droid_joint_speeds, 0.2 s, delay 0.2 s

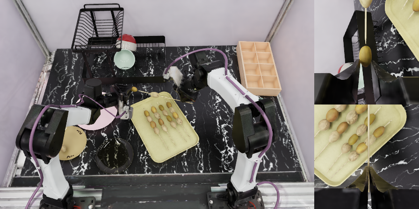R joints 15 108 88 -49 -28 -51, 383 -139 130, 17 54 -83, 95 -31 0, 2. L joints -17 110 53 33 44 91, 449 78 118, 44 -85 -30, -38 12 -91, 19. Camera -151 -25 956, 53 -1 -85, -4 -100 -1

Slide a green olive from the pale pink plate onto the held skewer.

[0.00, 0.00, 0.00, 0.00, 0.00, 0.00, 1.00, -0.08, -0.01, -0.01, 0.03, -0.05, -0.04, 0.81]
